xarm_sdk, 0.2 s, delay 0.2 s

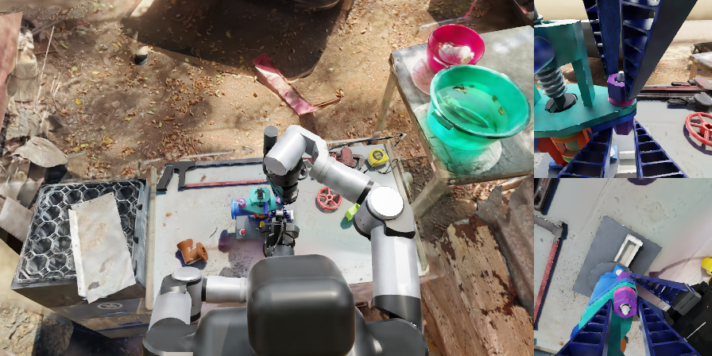R 440 -34 189, -1 1 -100, -88 -48 1, 32. L 430 -32 138, 98 -7 -18, -7 -100 0, 25. Camera 18 17 1204, 44 -1 -90, -6 -100 -2
right.set_servo_cartesian([440.1, -33.9, 188.7, 179.7, 0.7, -61.2])
right.set_gripper_position(260)
left.set_servo_cartesian([429.6, -32.3, 137.9, 179.9, -79.9, -3.8])
left.set_gripper_position(203)

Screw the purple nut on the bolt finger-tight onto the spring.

right.set_servo_cartesian([440.0, -33.9, 189.0, 179.7, 0.7, -61.3])
right.set_gripper_position(101)
left.set_servo_cartesian([429.6, -32.5, 138.0, 179.7, -80.0, -3.6])
left.set_gripper_position(80)
